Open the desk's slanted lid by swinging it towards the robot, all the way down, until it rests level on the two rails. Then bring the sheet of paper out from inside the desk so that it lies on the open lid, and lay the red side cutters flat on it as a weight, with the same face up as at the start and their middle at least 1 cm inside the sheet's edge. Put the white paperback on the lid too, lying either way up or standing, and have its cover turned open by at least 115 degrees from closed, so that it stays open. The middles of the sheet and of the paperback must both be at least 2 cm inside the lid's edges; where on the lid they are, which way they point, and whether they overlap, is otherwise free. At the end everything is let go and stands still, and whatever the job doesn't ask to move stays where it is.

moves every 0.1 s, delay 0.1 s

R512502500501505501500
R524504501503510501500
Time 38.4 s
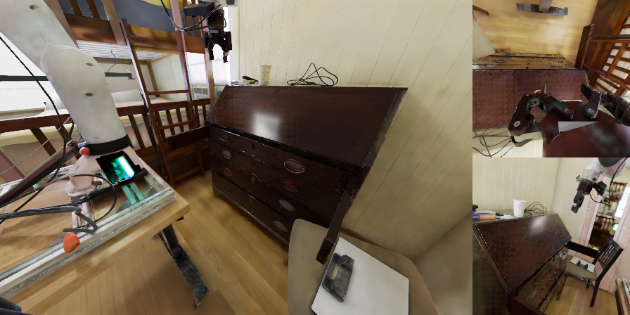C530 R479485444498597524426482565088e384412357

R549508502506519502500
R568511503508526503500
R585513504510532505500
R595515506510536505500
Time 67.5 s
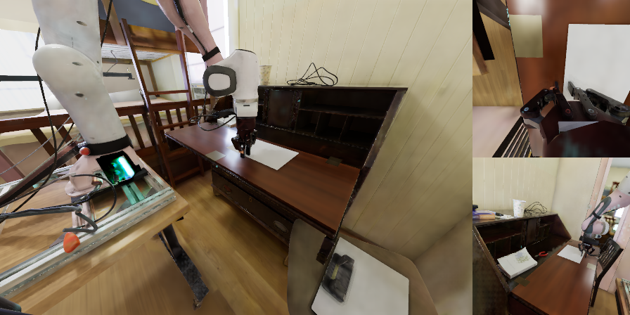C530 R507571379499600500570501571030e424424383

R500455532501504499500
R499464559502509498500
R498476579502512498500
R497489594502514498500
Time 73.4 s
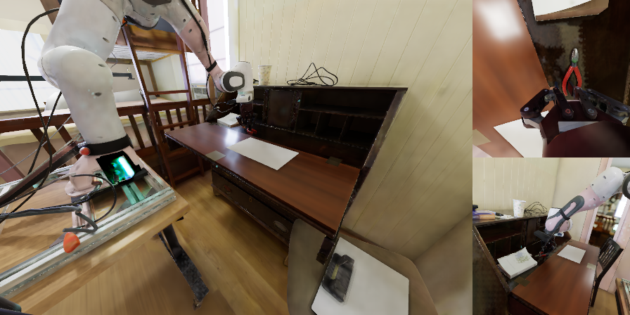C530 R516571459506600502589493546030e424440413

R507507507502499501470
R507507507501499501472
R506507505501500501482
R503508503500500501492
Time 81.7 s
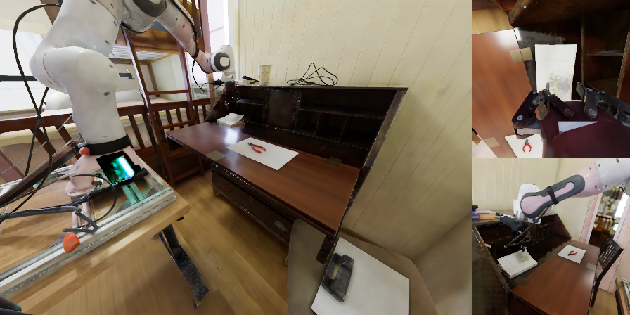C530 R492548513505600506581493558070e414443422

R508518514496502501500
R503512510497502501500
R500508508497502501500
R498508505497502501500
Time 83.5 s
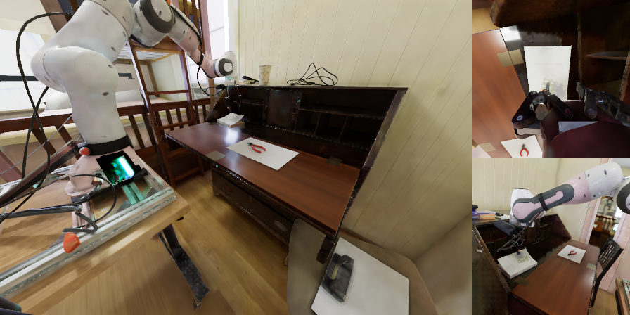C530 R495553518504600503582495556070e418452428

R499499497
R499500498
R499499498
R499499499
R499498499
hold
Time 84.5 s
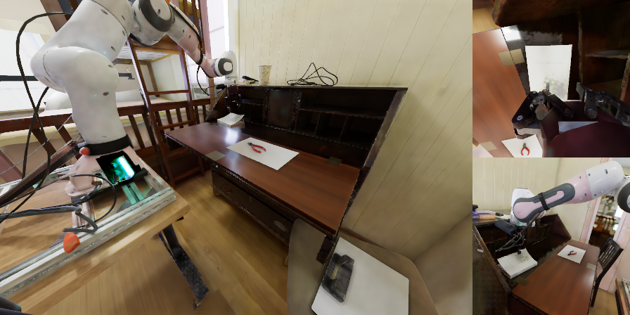C530 R495553517504600503582495556070e417452427

hold
R501509501
R501517501501500498500
R501525502502500497500
R503531504503500496500
R504532505503501496500
R505530505503501496500
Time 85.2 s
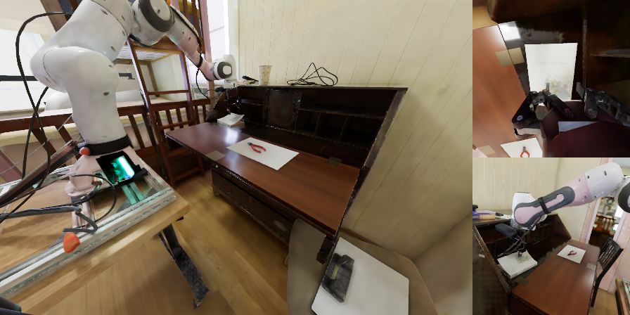C530 R494558516505600503582494556070e417452428

R505522506503501497500
R505514507503501498500
R501507505502501500500
R497504503501501501500
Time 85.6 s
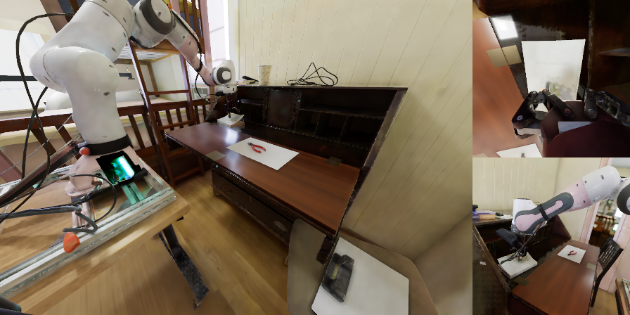C530 R494564515507600503582492556070e416453429

R493502501500501502500
R490501498500501503500
R488494497500501503500
R486488495500501503500
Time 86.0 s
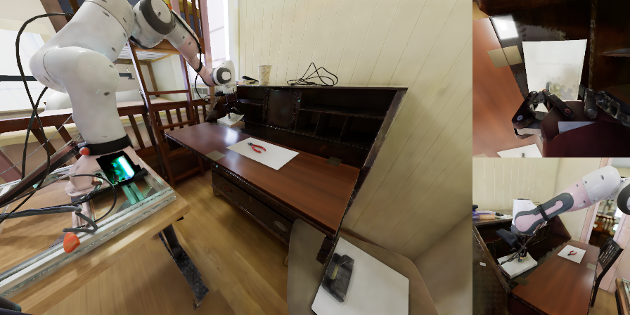C530 R493564515507600503582493557070e416453429

R484480493500501503500
R483475492500501503500
R481469489499501503488
R479466487499501502488
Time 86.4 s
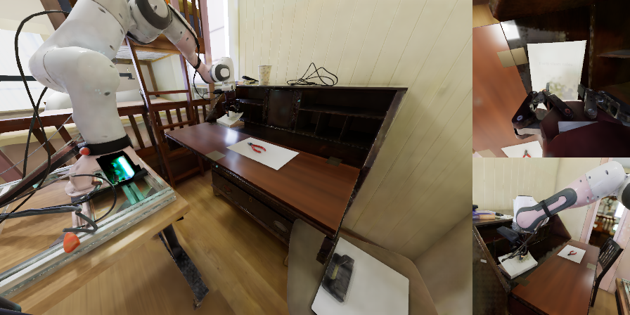C530 R490559514506600503582493556069e414449427

R477465484499501502477
R475466482499501501487
R474469479499501501474
R472473476498501500484
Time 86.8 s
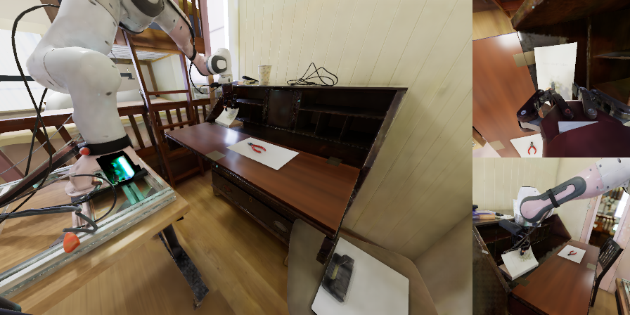C530 R485549512504600505583494556046e410441422

R474479477498500500477
R476484478498500500485
R484490484498500499471
R493494489498501499478
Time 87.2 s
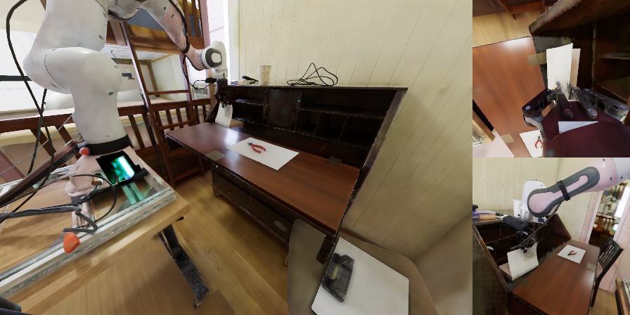C530 R477543507503600504583495556020e406434416

R499497493499501498481
R504499497499500498488
R506500499499500498489
R507500500499500497489
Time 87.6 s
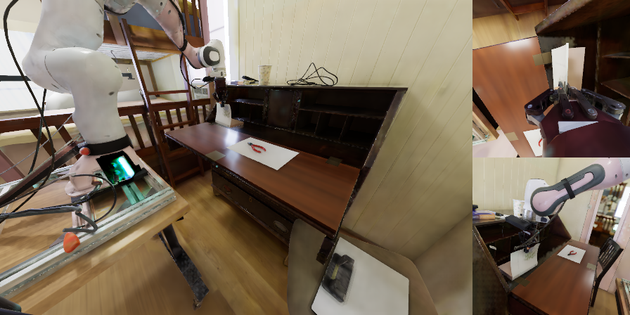C530 R475542505502600503583497556010e405432414

R506500500499500497489
R506500500
R505500501
R504500502
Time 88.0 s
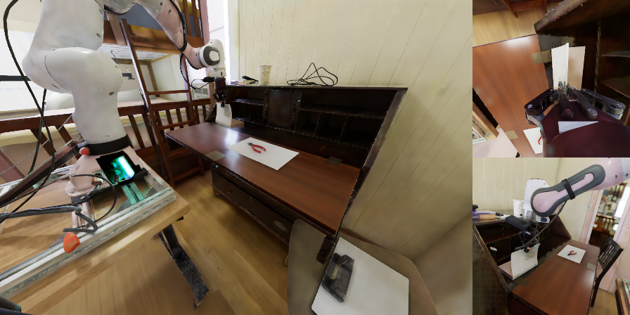C530 R475542504503600502583496556010e405432414

R503500503
R501500504
R501500504
R500500503
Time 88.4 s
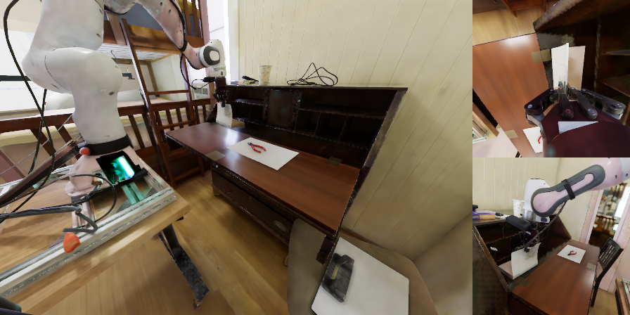C530 R476542504504600502583495556010e405432414

R500500503
R500500502
hold
R500493501
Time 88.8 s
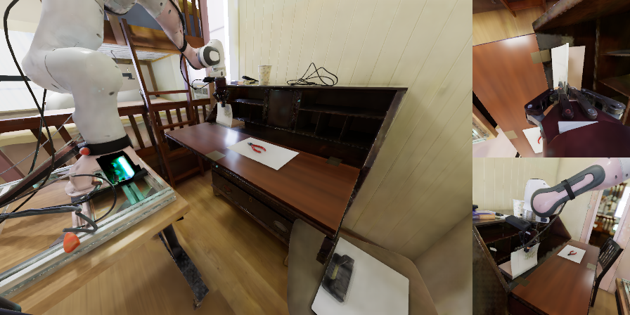C530 R476542504505600502583495556010e405432414

R500485501
R497481498
R493478495
R480481481
R467486467
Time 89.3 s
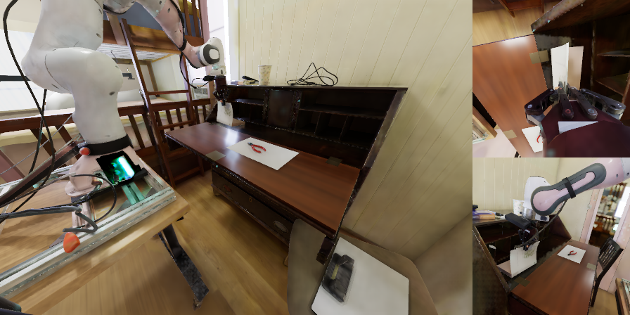C530 R477539505506600503583493556010e404431413

R455491454499500503490
R447493446500500503490
R444494442
R442494441
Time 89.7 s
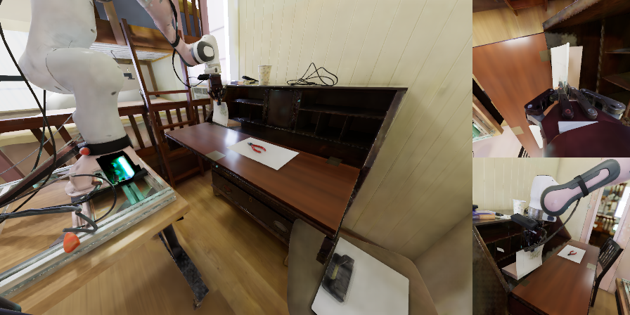C530 R468538497506600502583494555010e401425406

R442494441
R443494442
R449495448
R455496455
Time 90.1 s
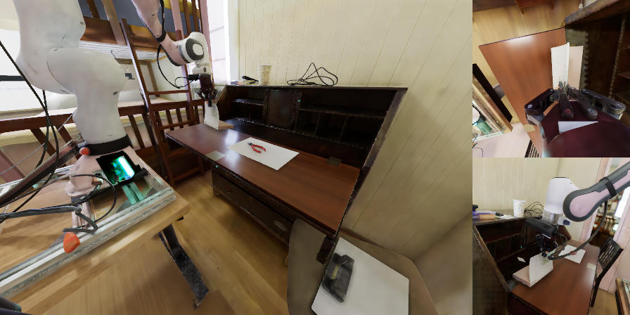C530 R455538484506600501583494555010e397418392

R465499465
R472503473
R478507479
R481510483
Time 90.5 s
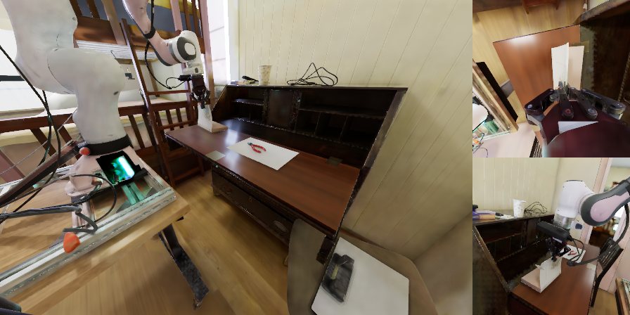C530 R447539475505600502583495556010e396414382

R486506488501500501525
R489502491501500501525
R490499492500500501525
R492499493500500501517
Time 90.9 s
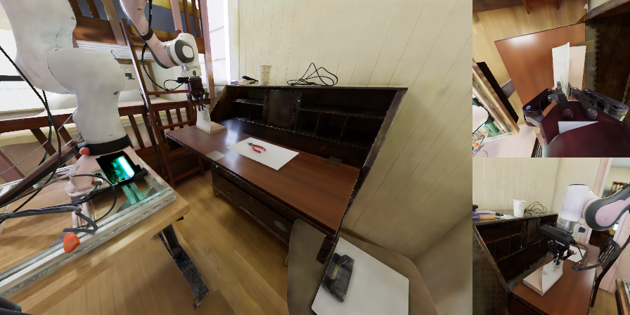C530 R444541473505600503583494556024e395414380

R493497495500500501507
R493497495
R494497495
R496497495
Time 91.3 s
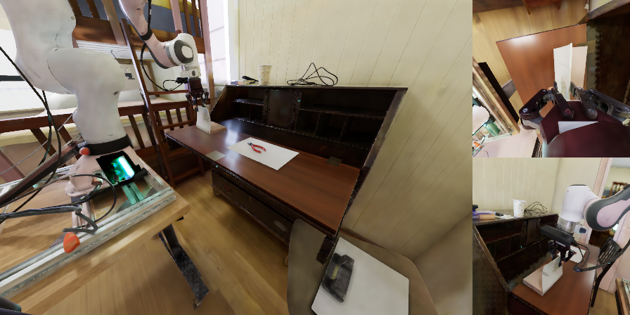C530 R443541472505600503583495556036e395414380

R499498496
R501499497
R502500498
hold
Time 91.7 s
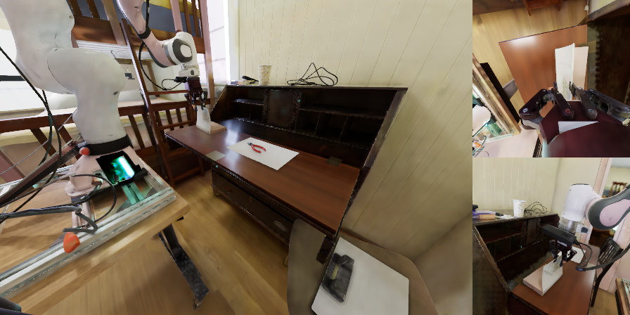C530 R442541471504600503583495555036e395414378

hold
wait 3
R491504494499500500508
R481508488499500500508
R469512481500500500516
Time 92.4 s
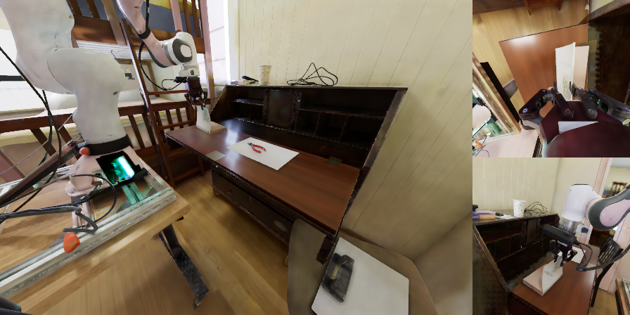C530 R442541471504600502583495556041e395414377

R461513475501500500510
R459514474502500500516
R459514474504500500508
R463517477504501500506
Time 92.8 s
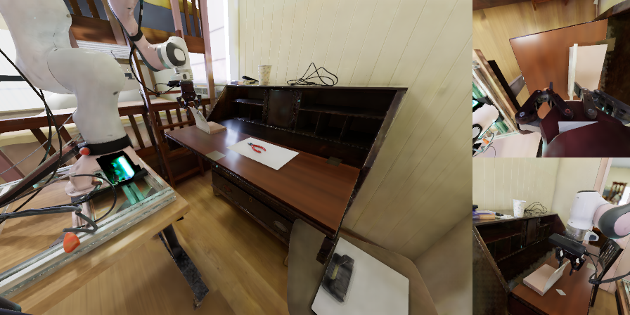C530 R431546464504600499583497556059e393413374

R467519479505501500500
R473521484504501500500
R478523487504501500500
R483522491504501500500
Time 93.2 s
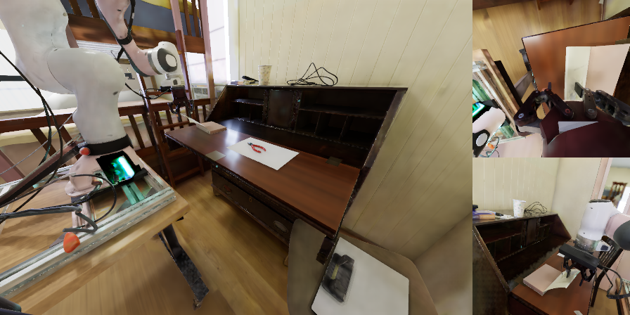C530 R421552457504600499582497556061e392413370

R487521494504501499500
R492515498504501499500
R497510502503501499500
R500505504503501500500
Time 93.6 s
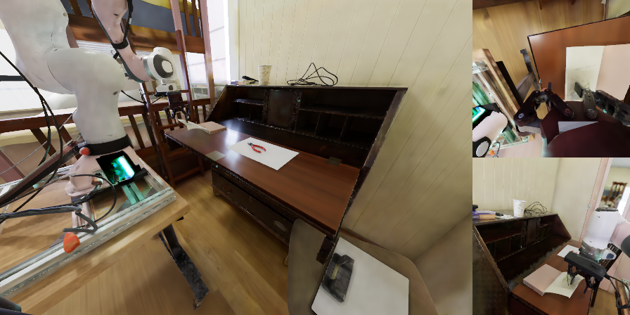C530 R417557453504600500582497556061e392412370

R502503506503501500500
R502502506503501500500
R502502506503501500500
R501503505
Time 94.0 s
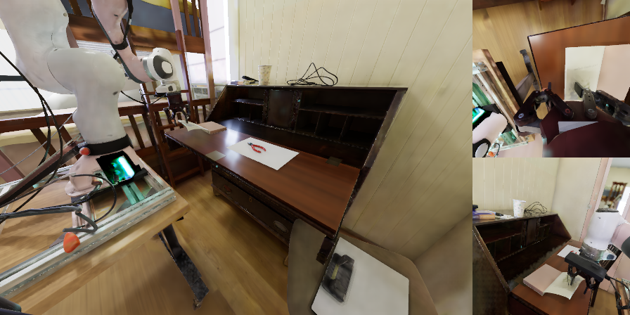C530 R417558454504600501583496556061e392413371

R500503503
R500502501
hold
hold
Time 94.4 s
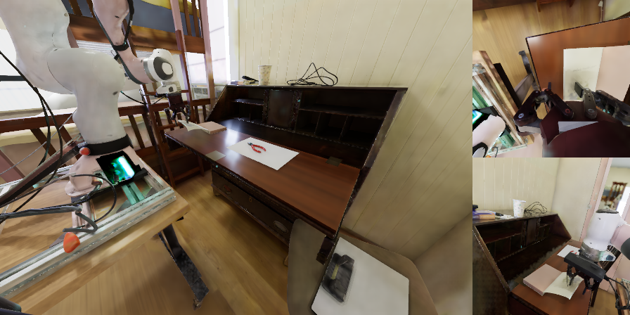C530 R417559455504600503583495556061e392413372

R500489500
R499479500
R501459501
R502441502
R507429506499500500514
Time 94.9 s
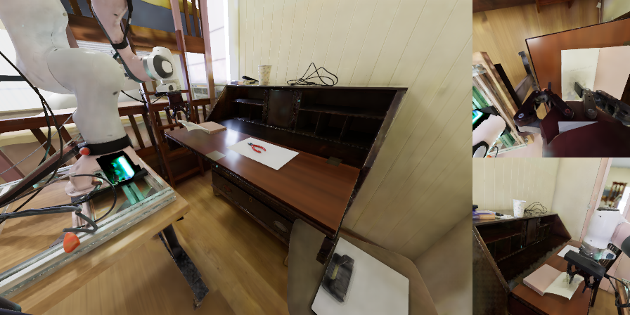C530 R418555456504600503583494555061e391412369

R511424510499500500514
R513432511499499501520
R513442511498499501511
R510457509498498502512
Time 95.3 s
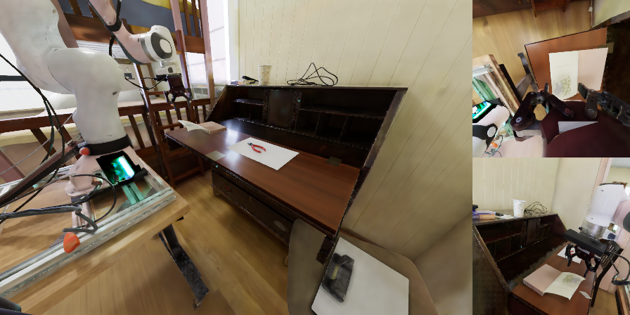C530 R422536460506600505584492554079e390413357

R506468506497498502505
R501480502497498502500
R498487499497498502500
R496492497497498502500
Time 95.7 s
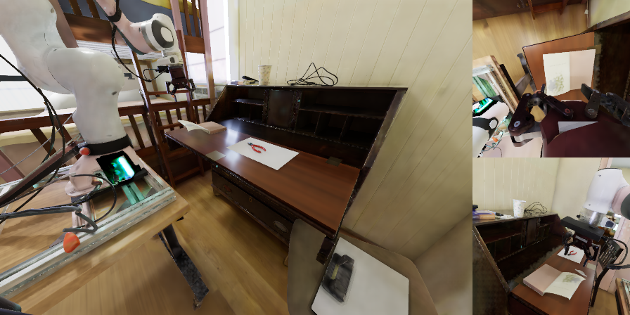C530 R425528463506600505584492554088e389413355

R496493497497498502500
R496493496497498502500
R496493497497498502500
R497494497498498502500
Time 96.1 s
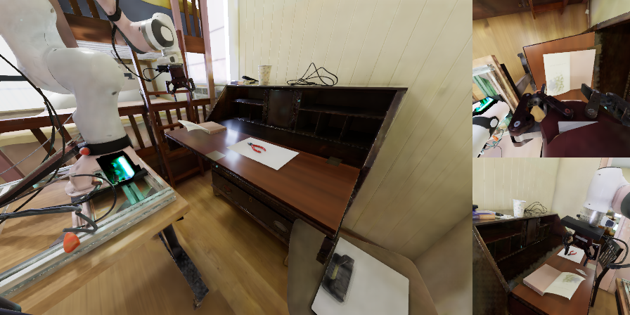C530 R425527462506600504584493554088e389413355

R498495498
R499497498
R500499499
hold
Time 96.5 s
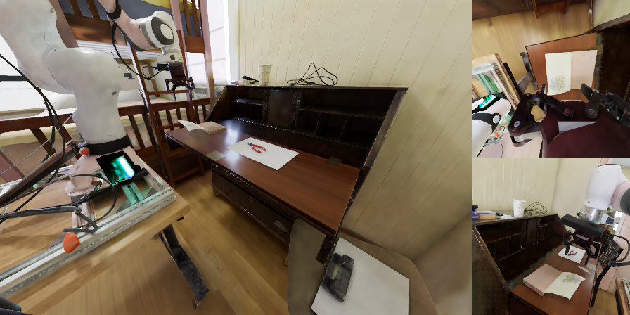C530 R424526462504600503583495556088e389413355

hold
hold
hold
hold
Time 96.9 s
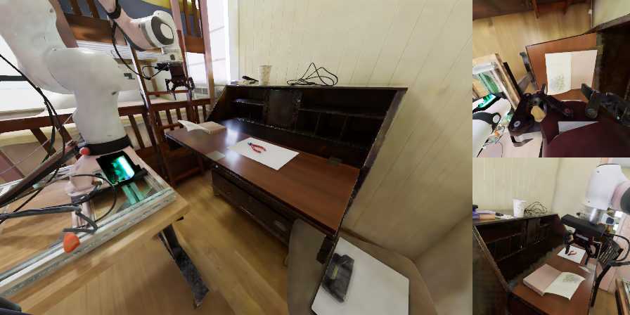C530 R424526462504600503583495556088e389413355

hold
hold
hold
hold
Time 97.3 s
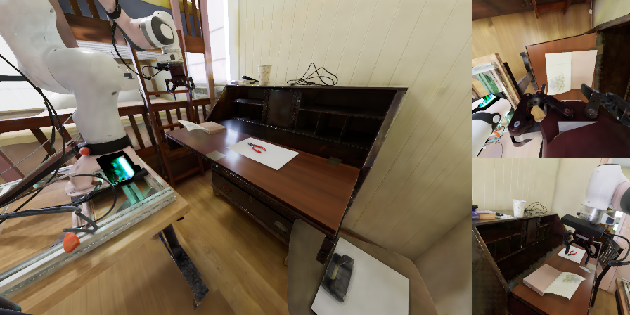C530 R424526462504600503583495556088e389413355

hold
hold
hold
hold
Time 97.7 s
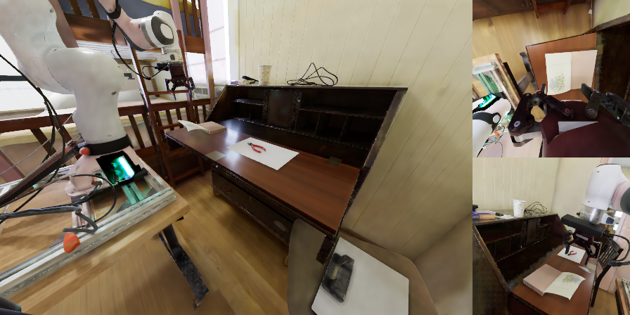C530 R424526462504600503583495556088e389413355

done
